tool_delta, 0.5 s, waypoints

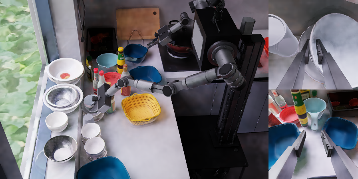R 106 1350 1979, -78 62 -3, -3 2 100, 31. L -262 1439 1437, -63 77 12, -8 -22 97, 12. Base. Camera 1569, 0 67 75, 100 0 0

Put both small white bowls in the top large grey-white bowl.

R501501500500500500499 L501504499500500500516 B500500500
